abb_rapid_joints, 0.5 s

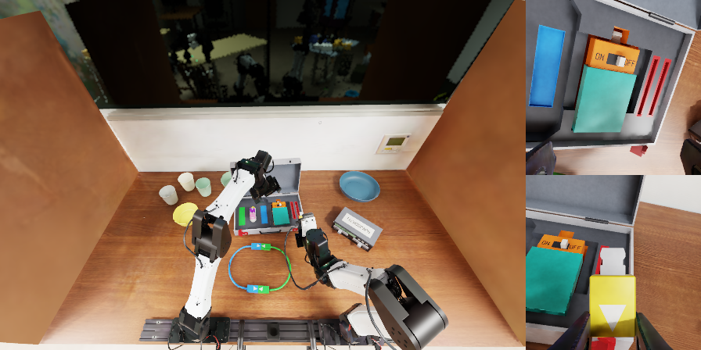R joints 28 80 19 39 21 -1, 348 -130 120, 93 10 -36, 16 -98 14, 24. L joints -25 128 129 -70 13 -48, 453 8 172, 21 -34 -92, 33 -86 40, 74. Camera -75 20 878, 68 2 -74, 1 -100 -2
T_ROB_R: MoveAbsJ [28.0,80.0,19.3,39.0,21.1,-1.1], vmax, fine, tool0;
T_ROB_R: g_MoveTo 23.7;
T_ROB_L: MoveAbsJ [-24.7,128.2,129.1,-70.1,12.9,-47.7], vmax, fine, tool0;
T_ROB_L: g_MoveTo 74.1;

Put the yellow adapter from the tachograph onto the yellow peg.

T_ROB_R: MoveAbsJ [25.9,97.2,28.9,63.5,-3.6,-30.0], vmax, fine, tool0;
T_ROB_R: g_MoveTo 0.0;
T_ROB_L: MoveAbsJ [-17.3,116.5,120.2,-72.7,31.9,-57.0], vmax, fine, tool0;
T_ROB_L: g_MoveTo 73.6;
